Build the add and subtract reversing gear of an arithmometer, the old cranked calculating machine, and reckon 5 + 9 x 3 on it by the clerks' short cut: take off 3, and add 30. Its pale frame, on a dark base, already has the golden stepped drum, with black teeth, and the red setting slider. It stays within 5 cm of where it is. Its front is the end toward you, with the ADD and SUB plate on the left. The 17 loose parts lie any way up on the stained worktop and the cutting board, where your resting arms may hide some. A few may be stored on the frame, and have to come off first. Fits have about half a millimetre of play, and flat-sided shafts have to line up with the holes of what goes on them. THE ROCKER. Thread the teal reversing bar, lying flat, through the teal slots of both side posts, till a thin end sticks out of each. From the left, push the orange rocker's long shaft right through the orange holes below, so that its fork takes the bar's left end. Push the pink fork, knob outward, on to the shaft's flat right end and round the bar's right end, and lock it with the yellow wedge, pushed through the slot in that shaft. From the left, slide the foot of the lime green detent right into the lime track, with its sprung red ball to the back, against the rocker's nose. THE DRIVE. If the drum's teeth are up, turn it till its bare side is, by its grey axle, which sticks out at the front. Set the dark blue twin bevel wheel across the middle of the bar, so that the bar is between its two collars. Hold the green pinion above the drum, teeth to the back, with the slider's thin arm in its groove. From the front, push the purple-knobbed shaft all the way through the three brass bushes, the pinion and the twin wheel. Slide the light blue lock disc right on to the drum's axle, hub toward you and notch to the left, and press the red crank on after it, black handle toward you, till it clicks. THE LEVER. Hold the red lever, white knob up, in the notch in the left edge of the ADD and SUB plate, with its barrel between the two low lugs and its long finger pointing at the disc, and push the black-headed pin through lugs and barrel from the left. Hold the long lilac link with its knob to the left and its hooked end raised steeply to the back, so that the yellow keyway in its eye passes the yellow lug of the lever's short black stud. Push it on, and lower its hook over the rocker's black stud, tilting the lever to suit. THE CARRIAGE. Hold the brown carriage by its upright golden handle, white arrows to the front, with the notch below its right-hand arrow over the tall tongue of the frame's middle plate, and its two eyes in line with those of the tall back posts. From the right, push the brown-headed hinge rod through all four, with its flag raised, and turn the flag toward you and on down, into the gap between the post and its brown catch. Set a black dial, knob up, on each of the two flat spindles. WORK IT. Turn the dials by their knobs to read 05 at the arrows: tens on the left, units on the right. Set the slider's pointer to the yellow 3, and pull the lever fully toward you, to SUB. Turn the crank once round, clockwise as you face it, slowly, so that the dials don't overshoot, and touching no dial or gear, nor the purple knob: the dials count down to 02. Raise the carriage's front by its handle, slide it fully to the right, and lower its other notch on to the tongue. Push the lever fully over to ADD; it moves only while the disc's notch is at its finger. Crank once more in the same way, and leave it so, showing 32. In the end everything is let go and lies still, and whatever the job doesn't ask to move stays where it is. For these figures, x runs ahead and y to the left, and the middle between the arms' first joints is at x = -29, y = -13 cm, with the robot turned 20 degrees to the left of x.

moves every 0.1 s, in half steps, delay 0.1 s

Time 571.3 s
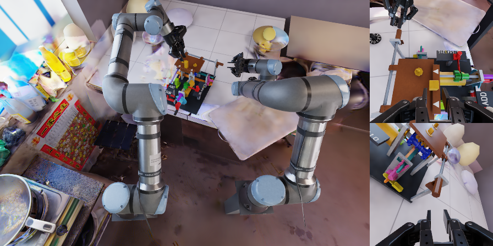C562 R563732474443556560508431572026 L495711467543588480457501409030

R526518531488490471500
R526518534488490471500
R523516531490492472500
R523516531490492472500
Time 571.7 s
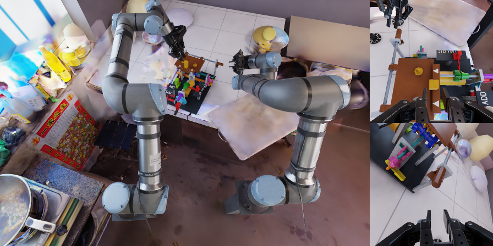C562 R567735478449567554496435576026 L494711467543588480457501409030

R523520531488490471500
R525522533488490468500
R524524530488490471500
R524524530488490471500
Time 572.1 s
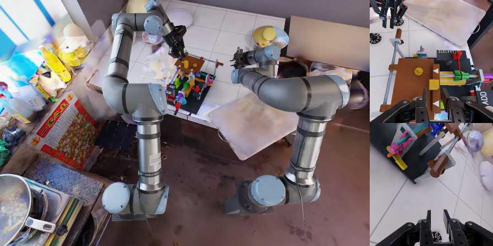C562 R570737482456575550486440578026 L494711467543588480457501409030

R524524530488490471500
R525524533487490470500
R522522530488490471500
R523522531488490471500
